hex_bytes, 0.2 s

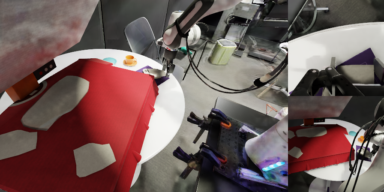R 186 504 758, 0 100 -1, 23 -1 -97, 62. Camera 526, 7 69 72, 100 -10 0

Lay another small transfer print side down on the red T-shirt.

7FE81077D800800800607
